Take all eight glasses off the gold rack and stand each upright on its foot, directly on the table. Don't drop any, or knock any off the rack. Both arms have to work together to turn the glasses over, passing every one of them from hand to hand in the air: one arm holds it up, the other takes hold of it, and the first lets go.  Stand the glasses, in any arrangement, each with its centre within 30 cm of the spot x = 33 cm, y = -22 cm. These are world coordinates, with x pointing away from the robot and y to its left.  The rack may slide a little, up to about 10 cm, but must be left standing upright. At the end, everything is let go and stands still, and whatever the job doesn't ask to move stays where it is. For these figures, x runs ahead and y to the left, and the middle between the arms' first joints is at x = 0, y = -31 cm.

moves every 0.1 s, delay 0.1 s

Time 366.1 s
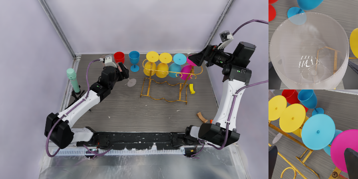C561 R574638376442522578579536549087 L477680385522534591591460492070

R513512496505489484500 L513519536509499518490
R511511495505489485500 L512515536509499516490
R512511495506489485500 L513515537509499517490
R512511495506489484500 L513510539511500516490
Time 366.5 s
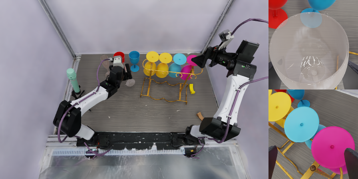C561 R579641377441528576581520555087 L480692393516536592597478491070

R511510495505489486500 L514502538512500513490
R511509495505489486500 L514504538512500511490
R510509495505489487500 L512505536511499509490
R507509494504491490500 L511502531510499507490
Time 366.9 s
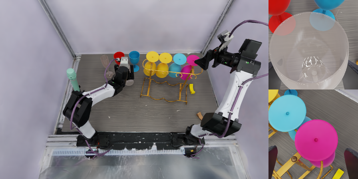C561 R584643378442534574579502561087 L482702401511536593599495490070

R504507494503492493500 L510501527509499503490
R501504494502493496500 L508499522508499501490
R501503495501494498500 L508496521508499498490
R501502496500495499500 L508497519507499498490
